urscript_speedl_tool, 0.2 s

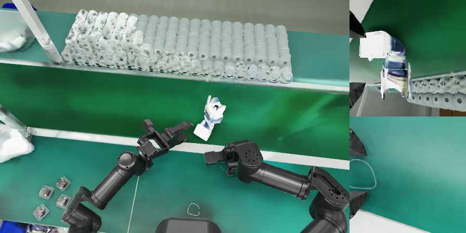R 245 1089 339, 1 100 0, -16 0 99, 55. L 69 980 474, 75 42 52, 28 -90 33, 69. Camera 1096, 0 87 49, 100 0 0

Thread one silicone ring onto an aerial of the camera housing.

speedl(in_tool([0.001, 0.003, -0.004, 0.00, 0.00, 0.00]), a=5) # right
rq_move(159) # right
speedl(in_tool([0.000, 0.000, 0.000, 0.00, 0.00, 0.00]), a=5) # left
rq_move(67) # left
